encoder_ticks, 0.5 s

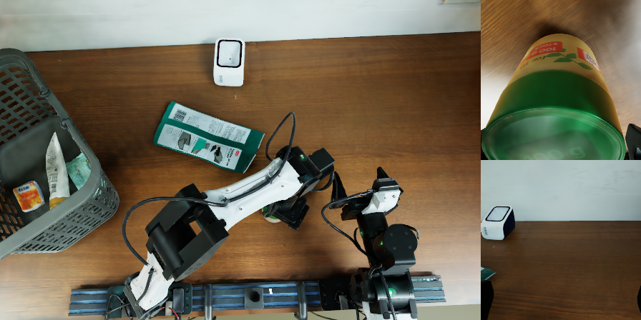R joints -2 1 0 -6 -6 4, 244 -236 182, 99 9 -11, 9 -100 -2, 97. L joints -57 120 93 -71 2 -23, 192 -54 69, -13 12 -98, -56 -83 -2, 88. Camera 21 16 906, 35 1 -94, -3 -100 -2
2026,2064,2049,1984,1982,2093,97,1395,3417,3103,1235,2071,1786,88

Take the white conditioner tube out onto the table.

2026,2064,2049,1984,1982,2093,97,1471,3242,3178,1060,2040,1837,85
